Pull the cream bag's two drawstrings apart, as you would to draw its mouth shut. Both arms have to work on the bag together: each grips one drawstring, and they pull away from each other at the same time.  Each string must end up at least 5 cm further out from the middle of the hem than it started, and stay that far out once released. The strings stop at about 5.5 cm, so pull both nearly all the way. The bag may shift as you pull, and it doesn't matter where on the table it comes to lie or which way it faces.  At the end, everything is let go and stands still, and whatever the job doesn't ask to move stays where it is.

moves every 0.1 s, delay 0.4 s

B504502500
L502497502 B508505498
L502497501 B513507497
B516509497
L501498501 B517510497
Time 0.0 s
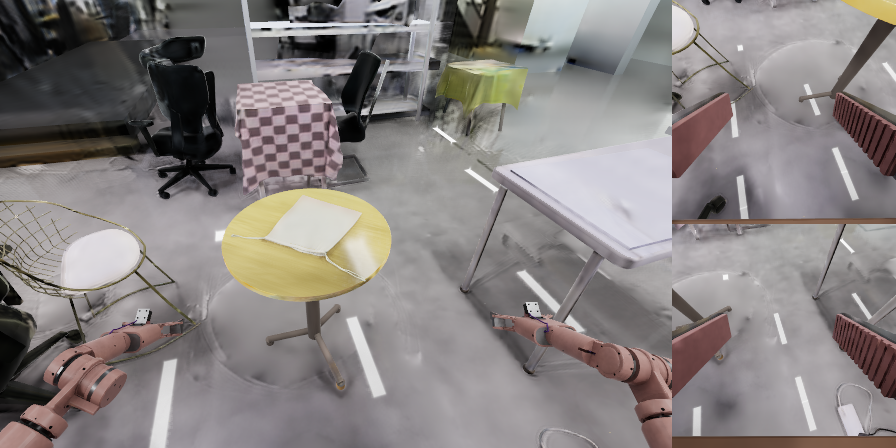C537 R615677381502565576600498499082e615625252 L387682380499568574600501500082e383625253 E500537

B517510497
B516511496
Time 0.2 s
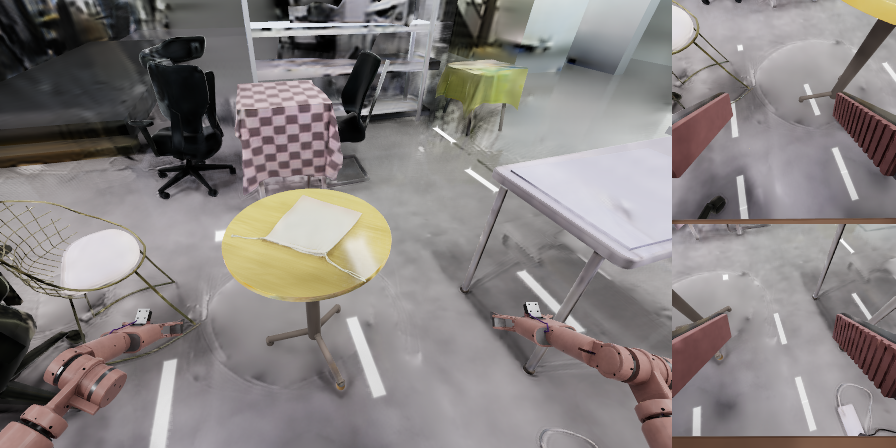C537 R615677381502565576600498499082e615625252 L387682380499568574600501500082e383625253 E500537

B516511496
B516511496
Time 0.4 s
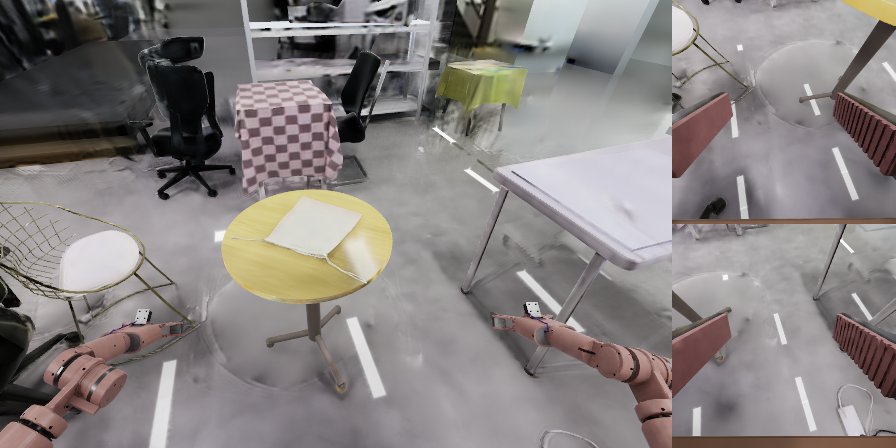C537 R615677381502565576600498499082e615625252 L387682380499568574600501500082e383625253 E500537

B517510496
B517510496
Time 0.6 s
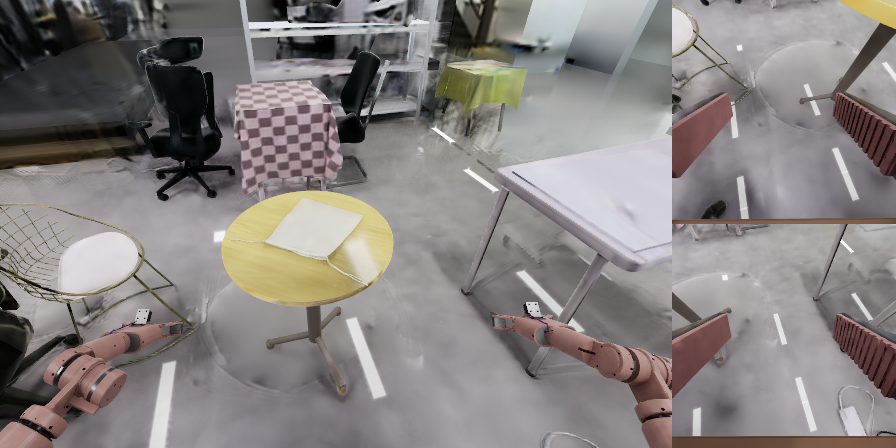C537 R615677381502565576600498499082e615625252 L387682380499568574600501500082e383625253 E500537

B517510496
B517510496
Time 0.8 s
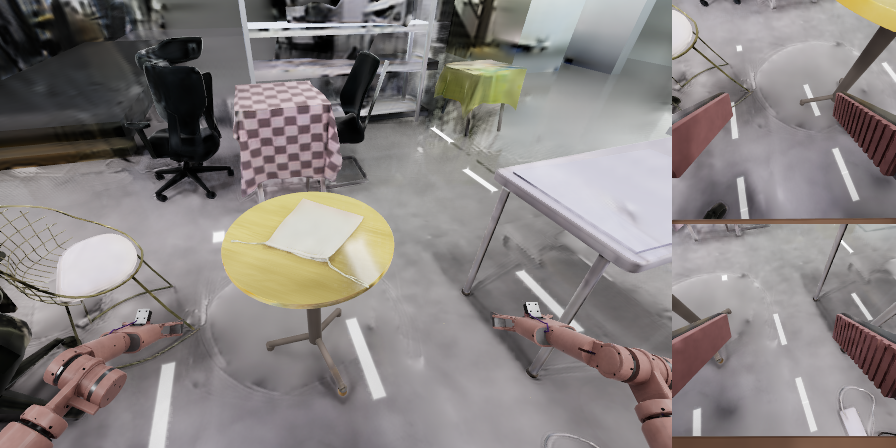C537 R615677381502565576600498499082e615625252 L387682380499568574600501500082e383625253 E500537

B517510496
B517510496
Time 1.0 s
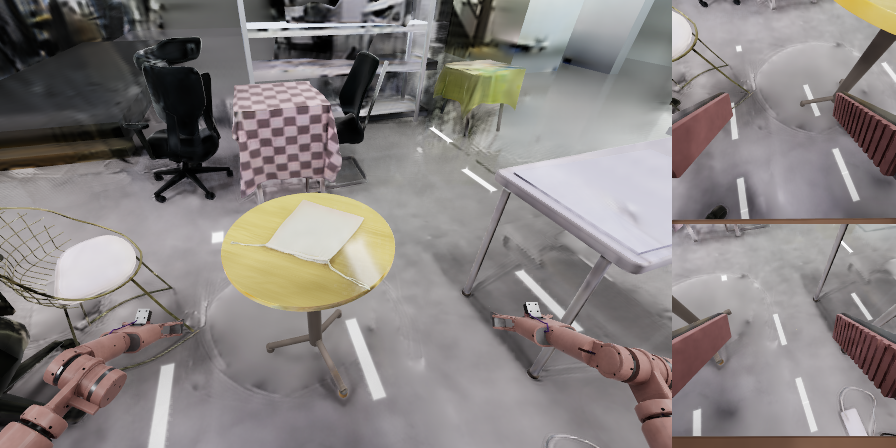C537 R615677381502565576600498499082e615625252 L387682380499568574600501500082e383625253 E500537

B517510496
B516511496
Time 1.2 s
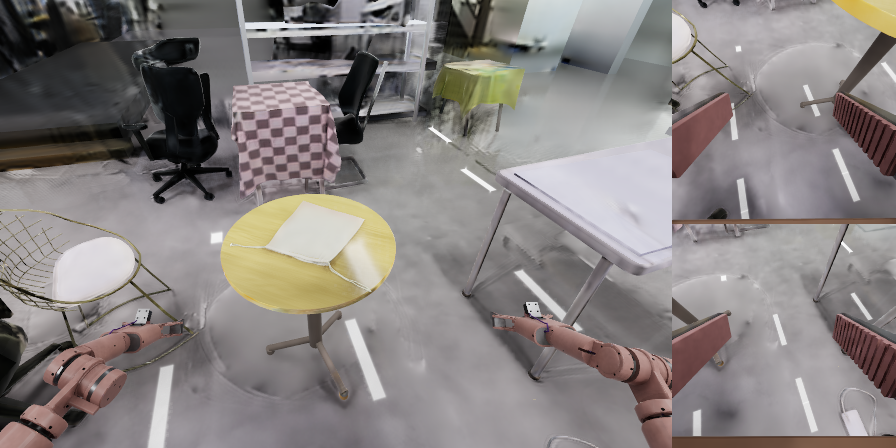C537 R615677381502565576600498499082e615625252 L387682380499568574600501500082e383625253 E500537

B516511496
B516511496
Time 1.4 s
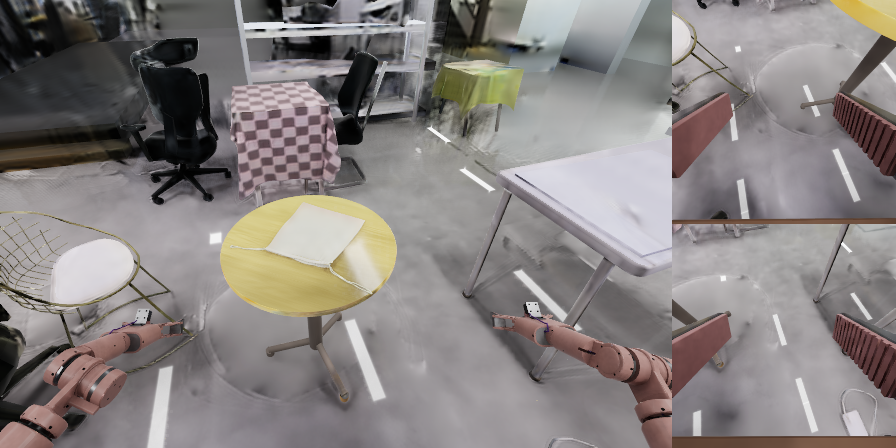C537 R615677381502565576600498499082e615625252 L387682380499568574600501500082e383625253 E500537

B517510497
B517510497
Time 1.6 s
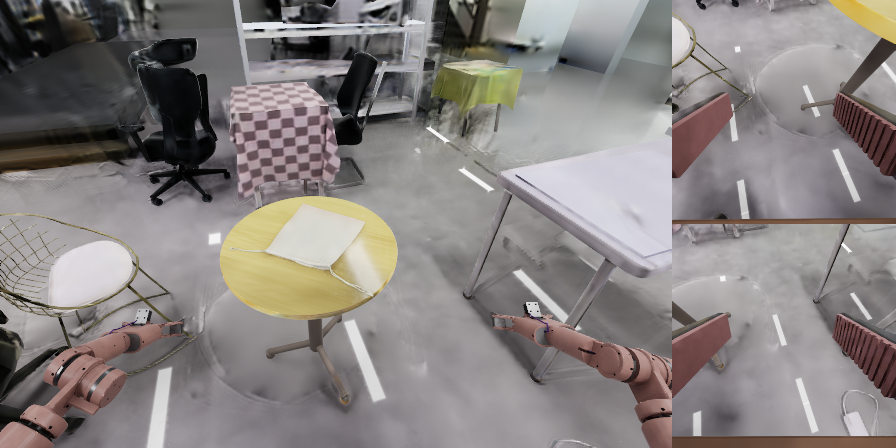C537 R615677381502565576600498499082e615625252 L387682380499568574600501500082e383625253 E500537

B517510496
B517510496
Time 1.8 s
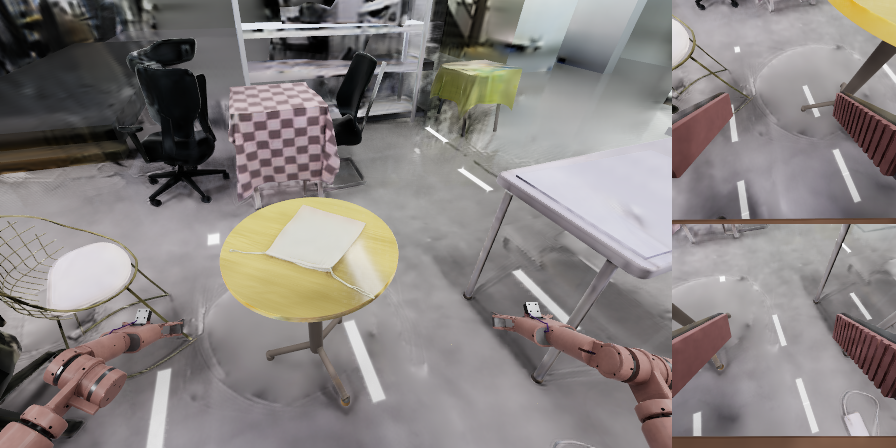C537 R615677381502565576600498499082e615625252 L387682380499568574600501500082e383625253 E500537

B517510496
B517510496
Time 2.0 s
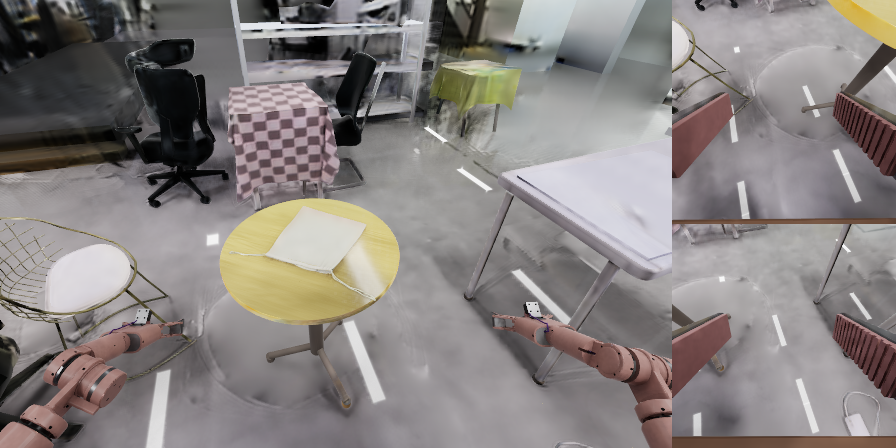C537 R615677381502565576600498499082e615625252 L387682380499568574600501500082e383625253 E500537

B517511496
B516511496
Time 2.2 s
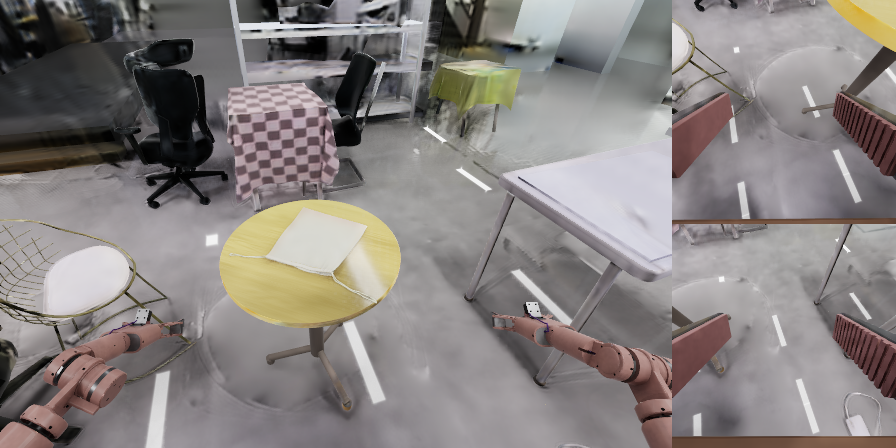C537 R615677381502565576600498499082e615625252 L387682380499568574600501500082e383625253 E500537

B516511496
B516510496
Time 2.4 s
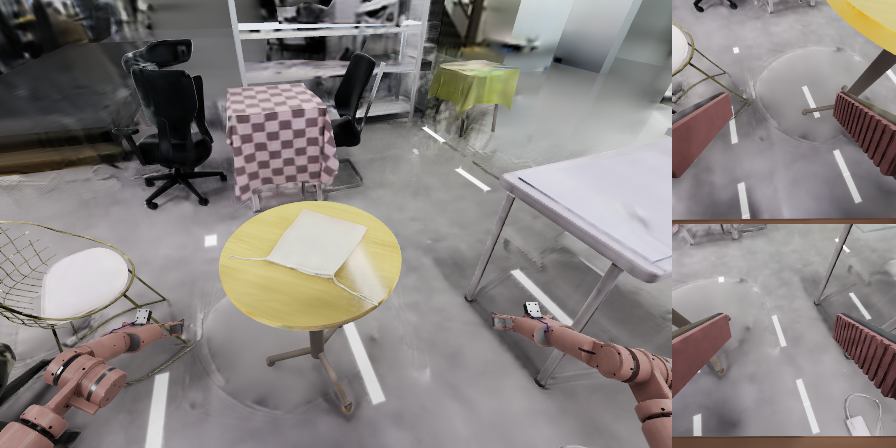C537 R615677381502565576600498499082e615625252 L387682380499568574600501500082e383625253 E500537

B517510496
B517510496
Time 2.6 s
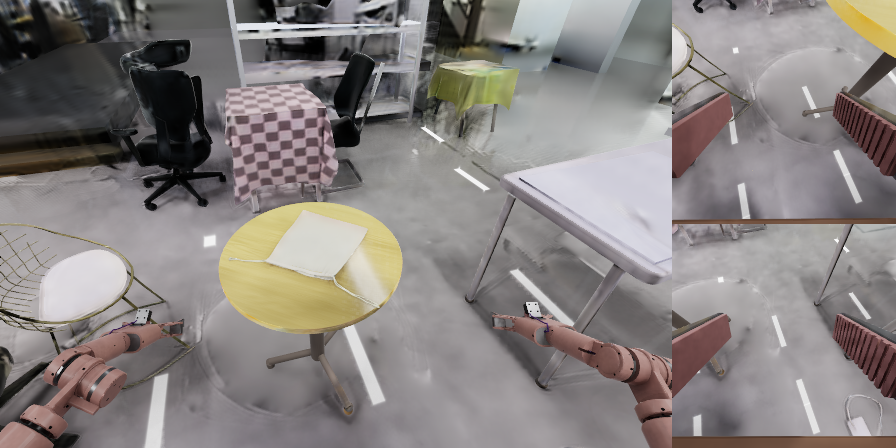C537 R615677381502565576600498499082e615625252 L387682380499568574600501500082e383625253 E500537

B517510496
B517511496
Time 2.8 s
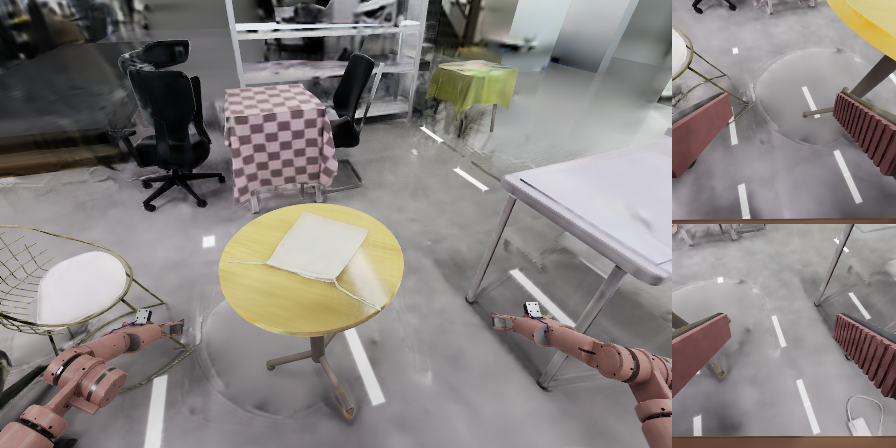C537 R615677381502565576600498499082e615625252 L387682380499568574600501500082e383625253 E500537

B517511497
B517511497
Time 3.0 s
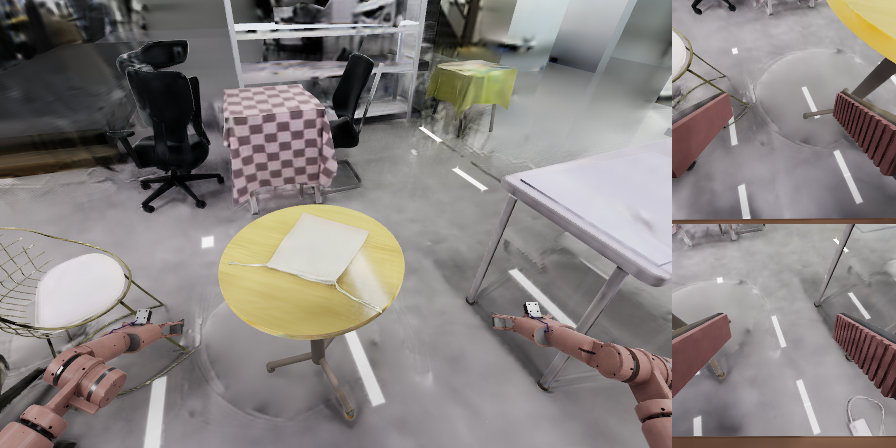C537 R615677381502565576600498499082e615625252 L387682380499568574600501500082e383625253 E500537

B517510496
B516510496
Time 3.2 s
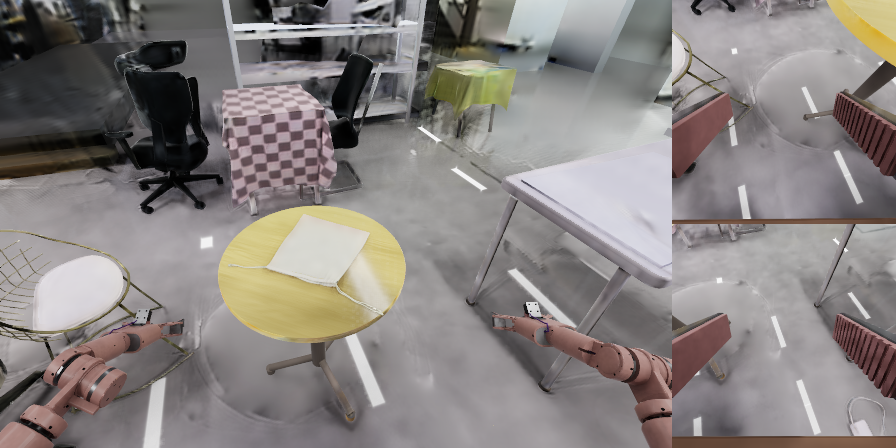C537 R615677381502565576600498499082e615625252 L387682380499568574600501500082e383625253 E500537

B516510496
B516510496
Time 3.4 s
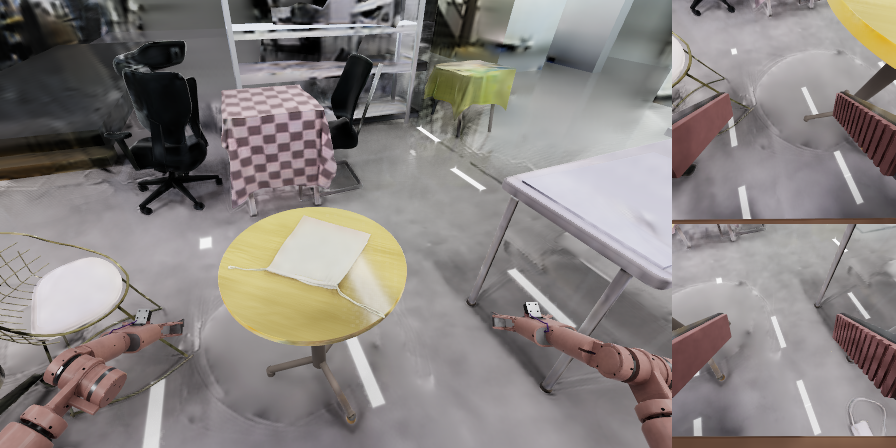C537 R615677381502565576600498499082e615625252 L387682380499568574600501500082e383625253 E500537

B517510496
B517510496
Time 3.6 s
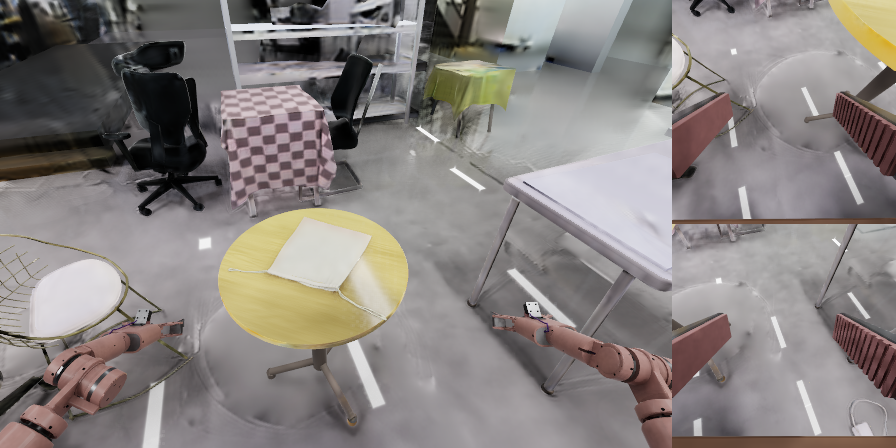C537 R615677381502565576600498499082e615625252 L387682380499568574600501500082e383625253 E500537

B517511496
B517511496
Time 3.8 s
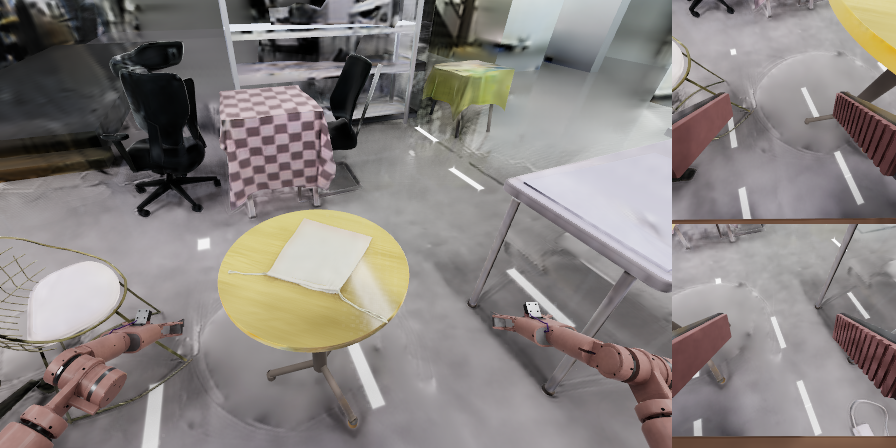C537 R615677381502565576600498499082e615625252 L387682380499568574600501500082e383625253 E500537

B516511496
B516510496
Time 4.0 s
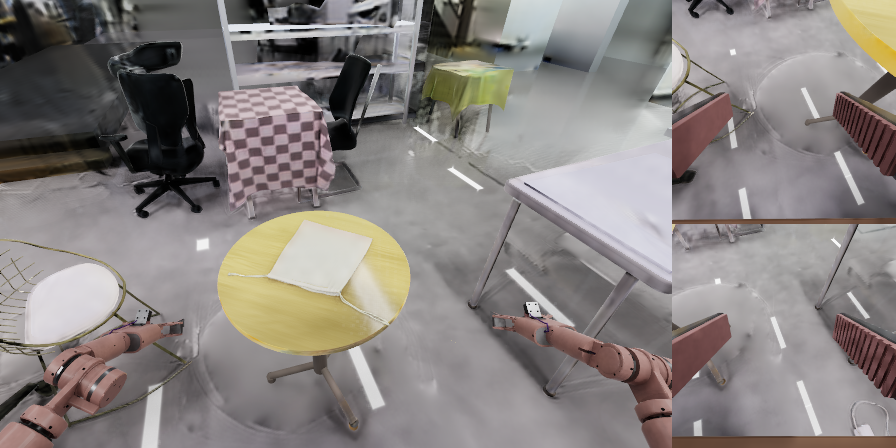C537 R615677381502565576600498499082e615625252 L387682380499568574600501500082e383625253 E500537

B516510497
B517510497
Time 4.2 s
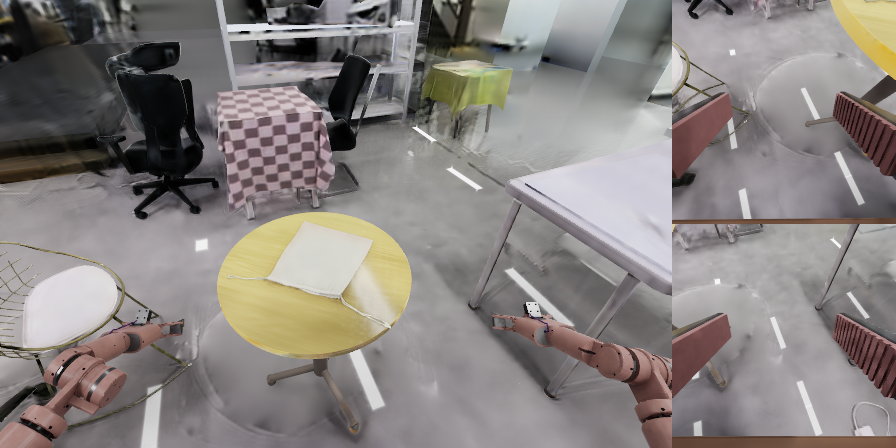C537 R615677381502565576600498499082e615625252 L387682380499568574600501500082e383625253 E500537

B517510496
B517511496
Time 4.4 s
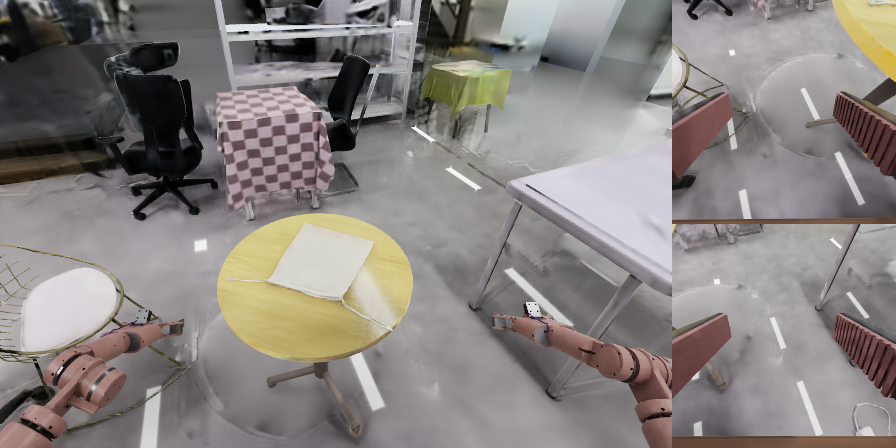C537 R615677381502565576600498499082e615625252 L387682380499568574600501500082e383625253 E500537

B517511496
B517511496
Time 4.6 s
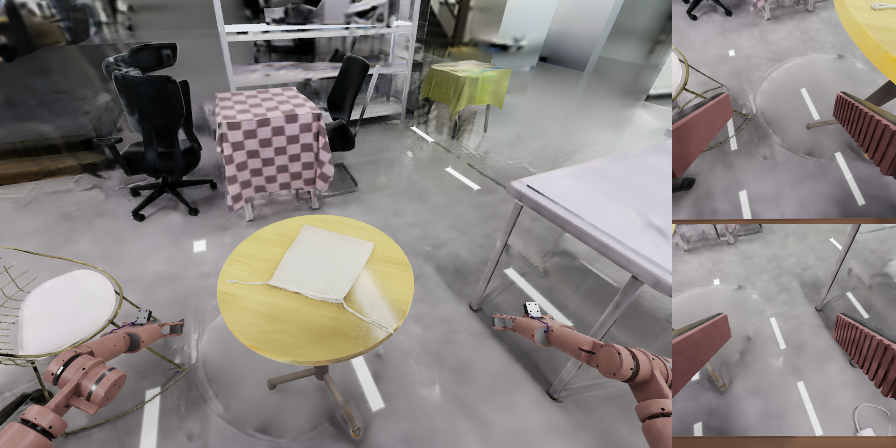C537 R615677381502565576600498499082e615625252 L387682380499568574600501500082e383625253 E500537

B517510496
B517510496
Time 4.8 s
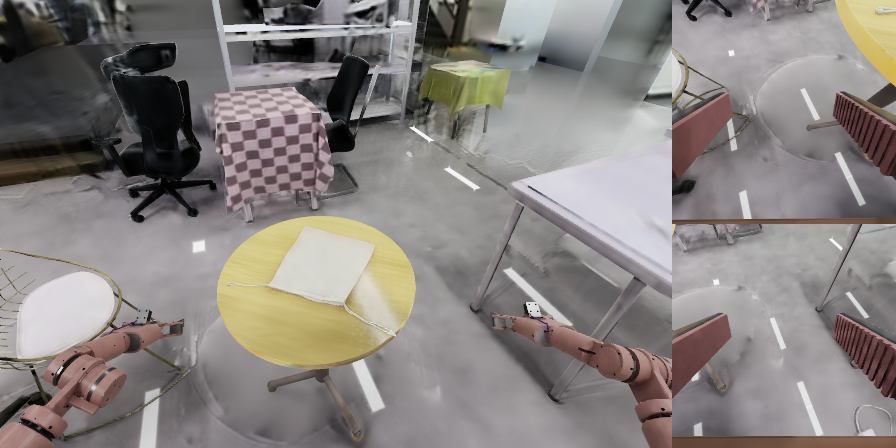C537 R615677381502565576600498499082e615625252 L387682380499568574600501500082e383625253 E500537

B516510496
B516510496
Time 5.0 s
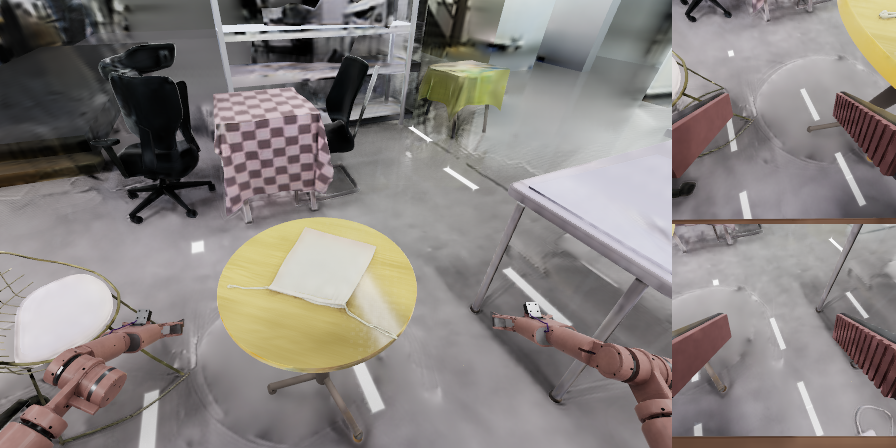C537 R615677381502565576600498499082e615625252 L387682380499568574600501500082e383625253 E500537

B516511496
B517511496
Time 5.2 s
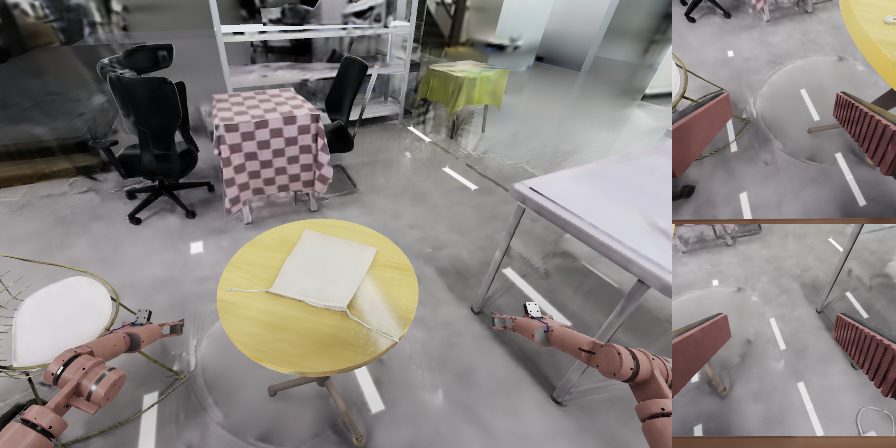C537 R615677381502565576600498499082e615625252 L387682380499568574600501500082e383625253 E500537

B517511496
B517510496
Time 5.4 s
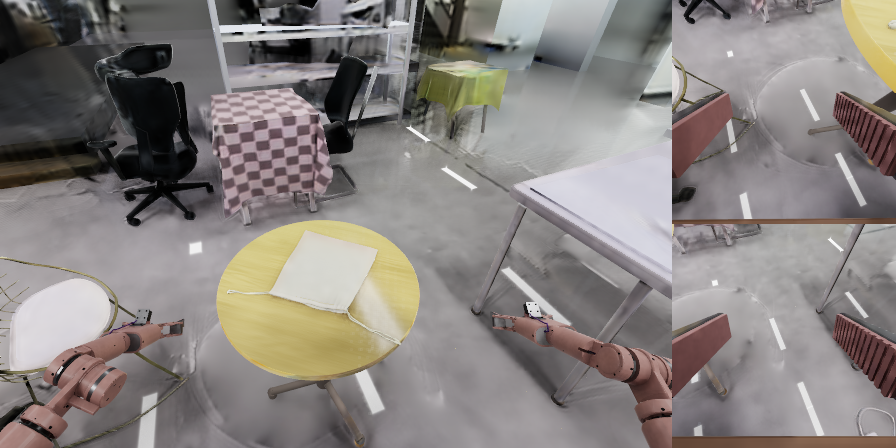C537 R615677381502565576600498499082e615625252 L387682380499568574600501500082e383625253 E500537

B517510497
B516510497
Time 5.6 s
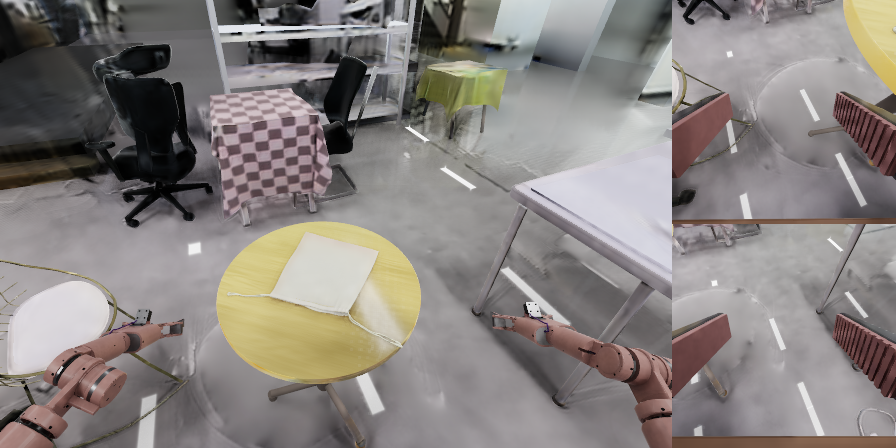C537 R615677381502565576600498499082e615625252 L387682380499568574600501500082e383625253 E500537

B516510496
B516511496
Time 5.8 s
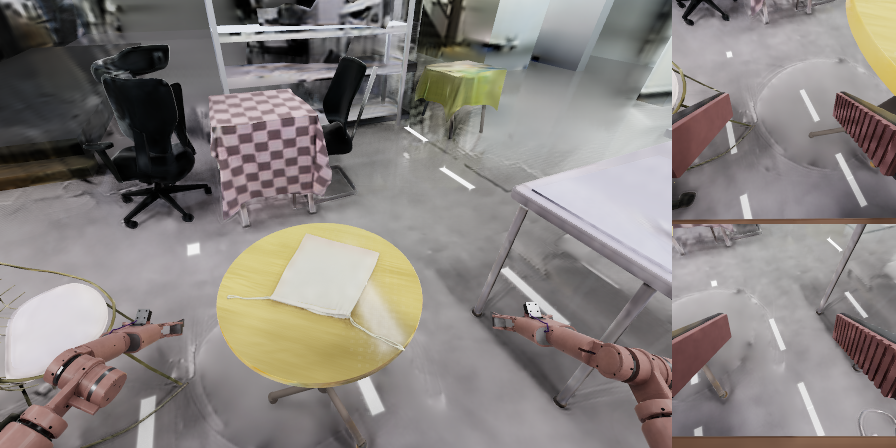C537 R615677381502565576600498499082e615625252 L387682380499568574600501500082e383625253 E500537

B517511496
B517511496
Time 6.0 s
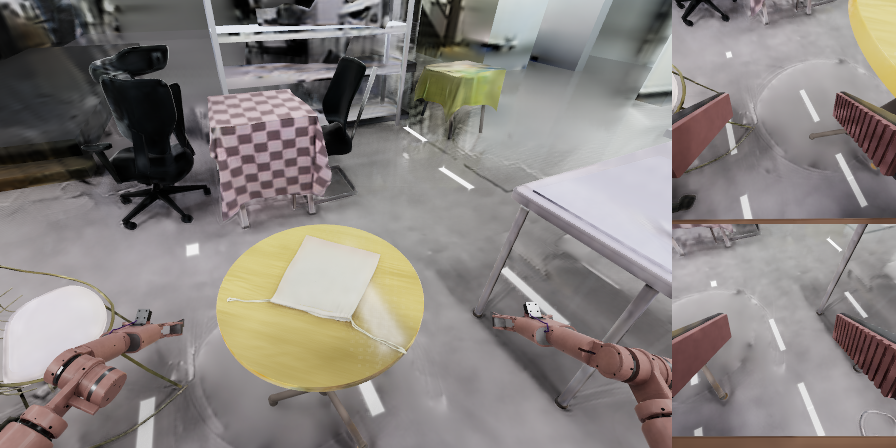C537 R615677381502565576600498499082e615625252 L387682380499568574600501500082e383625253 E500537

B517510496
B517510496
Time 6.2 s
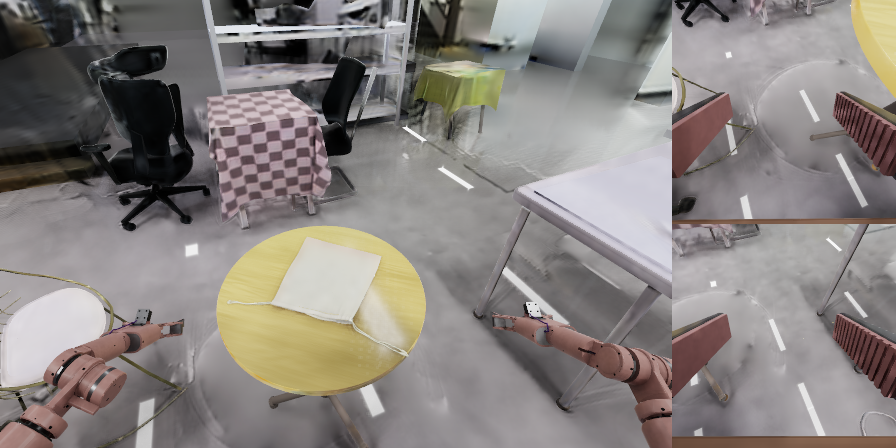C537 R615677381502565576600498499082e615625252 L387682380499568574600501500082e383625253 E500537

B516510496
B516510496
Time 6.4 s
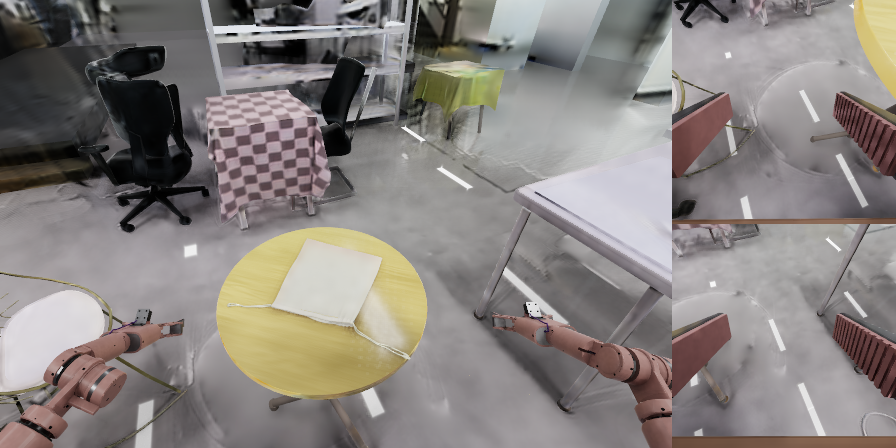C537 R615677381502565576600498499082e615625252 L387682380499568574600501500082e383625253 E500537

B516511496
B517511496
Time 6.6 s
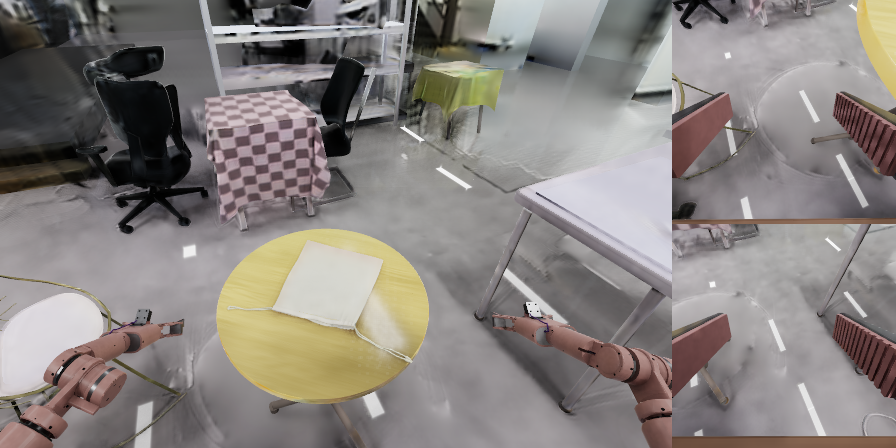C537 R615677381502565576600498499082e615625252 L387682380499568574600501500082e383625253 E500537

B517511496
B517510497
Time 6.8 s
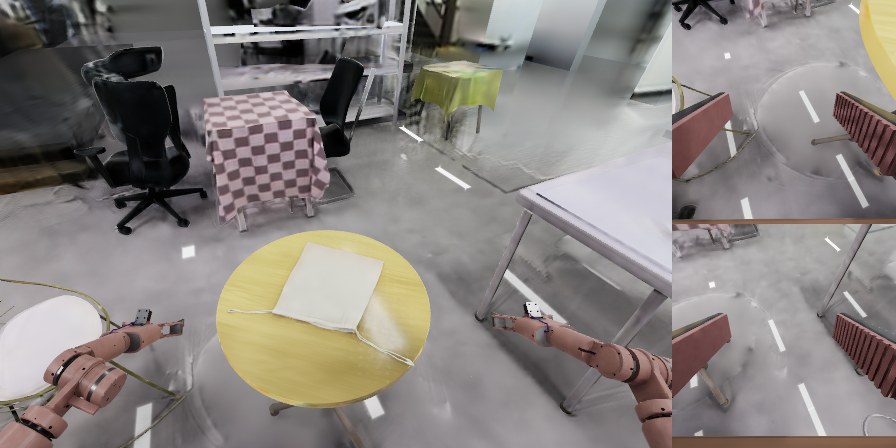C537 R615677381502565576600498499082e615625252 L387682380499568574600501500082e383625253 E500537

B517510497
B517510496
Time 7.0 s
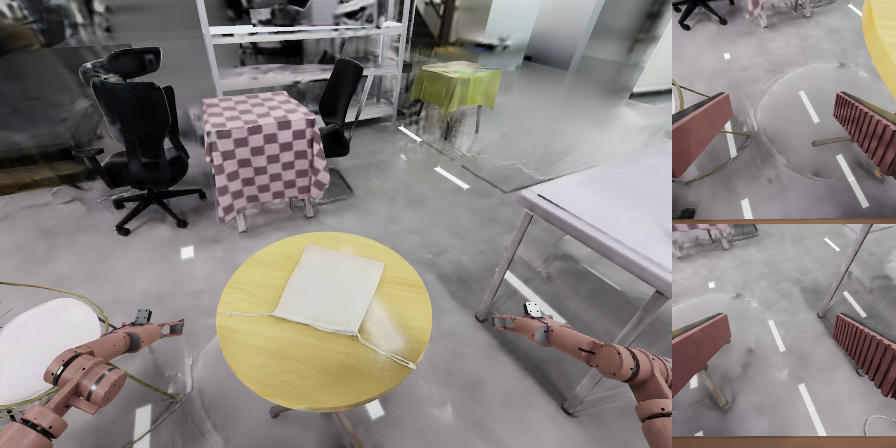C537 R615677381502565576600498499082e615625252 L387682380499568574600501500082e383625253 E500537

B516510496
B516511496
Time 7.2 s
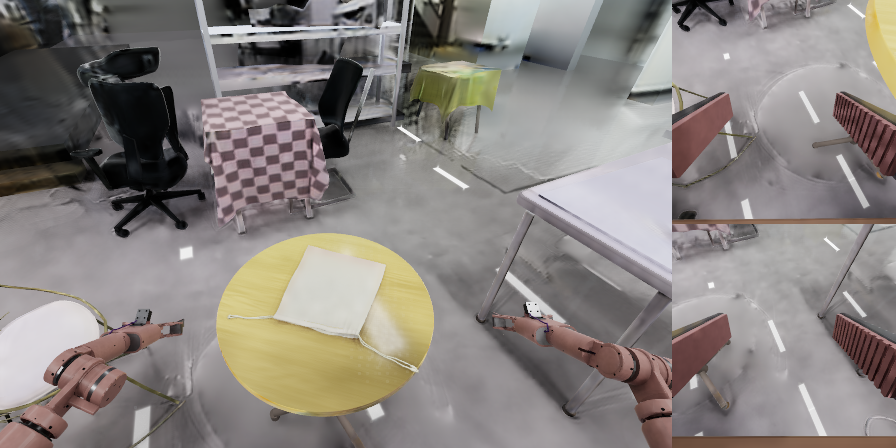C537 R615677381502565576600498499082e615625252 L387682380499568574600501500082e383625253 E500537

B516511496
B517511496
